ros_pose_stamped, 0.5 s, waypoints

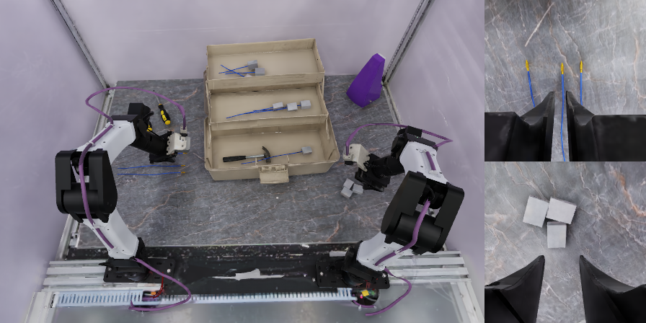R 273 -374 72, 22 39 -89, 95 -30 10, 39. L 348 242 75, 14 -57 -81, -99 -3 -15, 10. Camera -166 -18 943, 50 3 -86, 2 -100 -2
right_pose: {position: {x: 0.2735, y: -0.3736, z: 0.0723}, orientation: {x: -0.778, y: -0.584, z: -0.211, w: 0.093}}
right_gripper: {position: 0.0390}
left_pose: {position: {x: 0.3480, y: 0.2421, z: 0.0746}, orientation: {x: 0.666, y: -0.680, z: 0.265, w: 0.156}}
left_gripper: {position: 0.0100}

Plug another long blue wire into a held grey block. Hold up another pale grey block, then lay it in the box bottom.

right_pose: {position: {x: 0.2735, y: -0.3736, z: 0.0723}, orientation: {x: -0.779, y: -0.583, z: -0.210, w: 0.093}}
right_gripper: {position: 0.0380}
left_pose: {position: {x: 0.3289, y: 0.2527, z: 0.0572}, orientation: {x: 0.684, y: -0.662, z: 0.240, w: 0.188}}
left_gripper: {position: 0.0098}
